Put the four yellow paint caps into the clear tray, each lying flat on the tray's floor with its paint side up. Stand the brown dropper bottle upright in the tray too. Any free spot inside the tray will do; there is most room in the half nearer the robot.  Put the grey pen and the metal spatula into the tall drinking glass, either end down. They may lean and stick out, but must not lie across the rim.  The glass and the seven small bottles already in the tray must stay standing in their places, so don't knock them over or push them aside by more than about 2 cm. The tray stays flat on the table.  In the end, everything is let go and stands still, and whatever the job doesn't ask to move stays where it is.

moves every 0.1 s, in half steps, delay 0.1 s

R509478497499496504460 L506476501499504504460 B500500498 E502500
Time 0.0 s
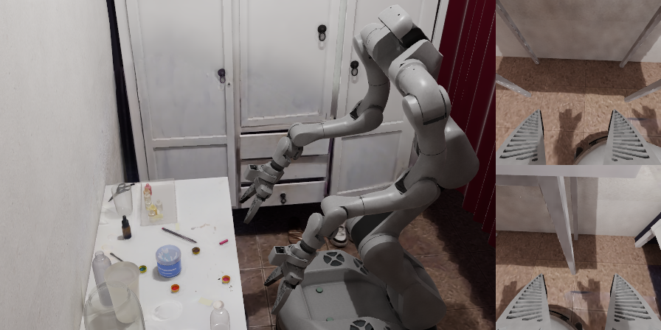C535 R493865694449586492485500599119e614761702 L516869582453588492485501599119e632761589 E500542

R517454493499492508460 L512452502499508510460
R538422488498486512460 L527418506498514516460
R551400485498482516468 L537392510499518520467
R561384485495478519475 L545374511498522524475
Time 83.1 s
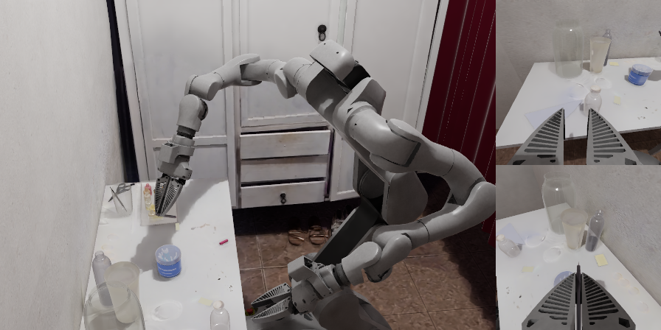C535 R426774586465573441412496547007e504722696 L502793502417555502502499600041e649722531 E500542

R387478671467566516494e660566499
R413480619476536515494
R411472598482516516494
R405470602486508516494
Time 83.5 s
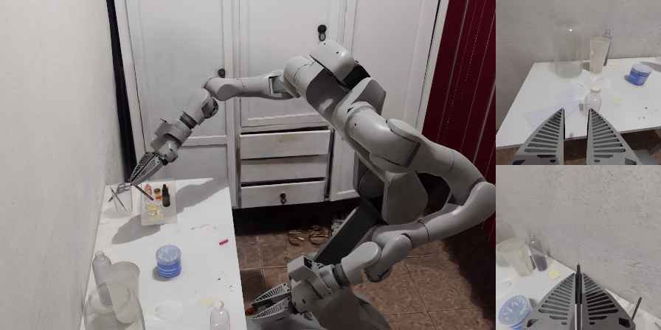C535 R404767614435553446437500578007e530735696 L502793502417555502502499600041e649722531 E500542

R404474609489502515494
R404474609489500515494
R411490599490500518494
R421508585490500518494
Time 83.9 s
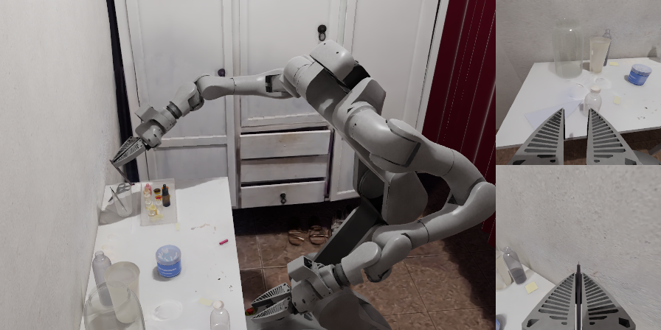C535 R386763634429542443438501578007e529735696 L502793502417555502502499600041e649722531 E500542

R459542550489500515494e488538467
R485558524492500514494e507546459
R503568512491500511494
R508564517491502511494
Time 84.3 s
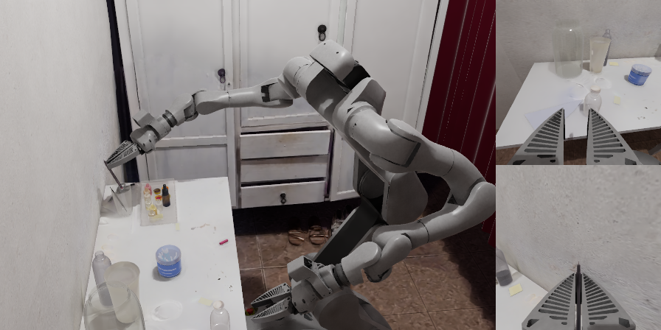C535 R379773642427532440437501578007e528741691 L502793502417555502502499600041e649722531 E500542

R511564516493502510494
R513564515493500510494
R510550513494500508494
R506540511495502507494
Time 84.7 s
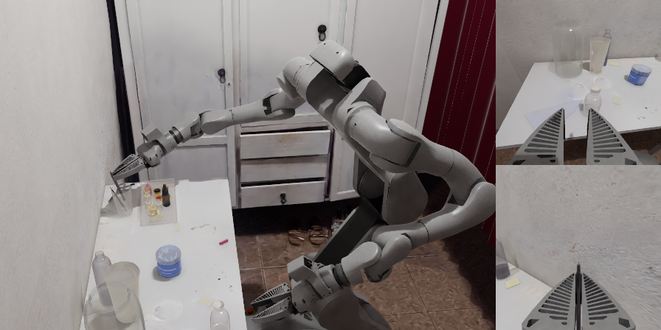C535 R382787645425525439437501578007e529748683 L502793502417555502502499600041e649722531 E500542

R503526508
R503520503498500504494
R502508501500500504518
R502502501501500503518
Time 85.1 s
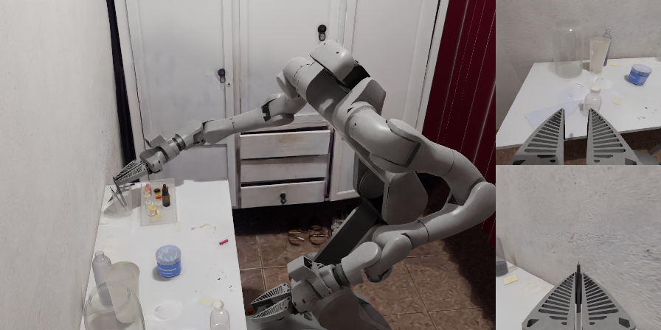C535 R383792646424521439438501578008e528750679 L502793502417555502502499600041e649722531 E500542

R500500500500498500515
hold
hold
hold
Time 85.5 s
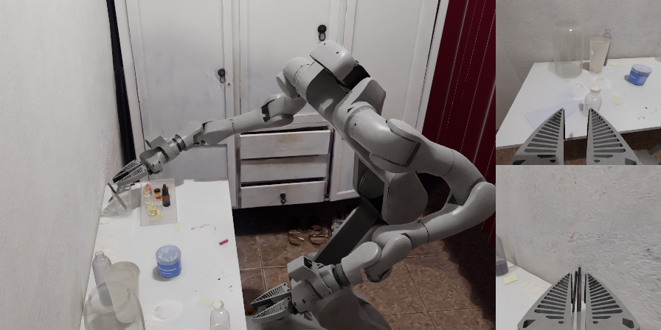C535 R383792646424521438437501578022e528750679 L502793502417555502502499600041e649722531 E500542

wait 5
R518488514
R534476526
R560462548
R578456561
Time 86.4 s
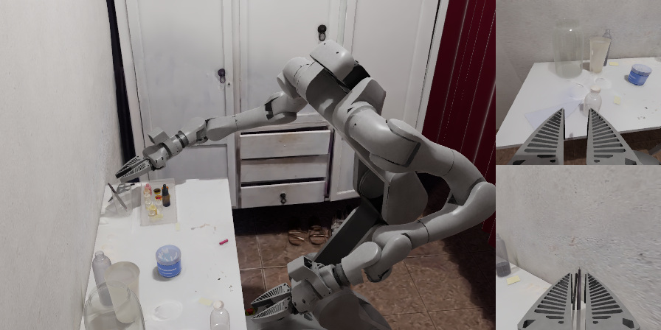C535 R387788650424520438437500578022e533749682 L502793502417555502502499600041e649722531 E500542

R581456560
R578458552
R559468539
R544480528
